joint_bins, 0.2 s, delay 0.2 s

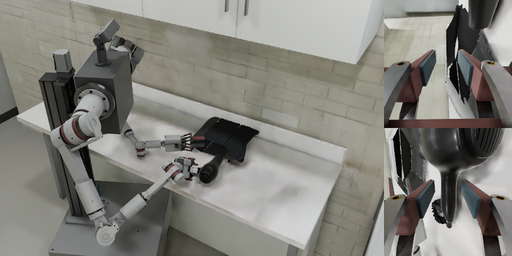R joints 121 -62 -125 -106 64 67 54, 403 -59 58, 29 71 -64, -7 -66 -75, 43. L joints -62 -98 146 -95 121 64 -4, 422 119 96, 98 18 1, 1 3 -100, 35. Camera 539 -1497 1290, -9 82 -56, 99 10 0

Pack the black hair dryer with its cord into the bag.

128 126 127 130 127 127 127 143 127 129 127 126 126 126 129 117
